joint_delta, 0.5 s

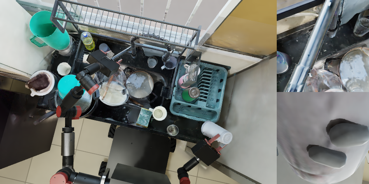R joints -132 106 -147 142 41 50 -83, 344 -383 271, 79 -54 29, 39 81 44, 69. L joints -1 76 -44 -63 -57 90 -13, 653 288 330, 59 -27 -76, -42 -91 0, 70. Camera 365 88 1422, 12 3 -99, 22 -97 0

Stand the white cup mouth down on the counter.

R474457571408443499564460 L501501502507499498509500
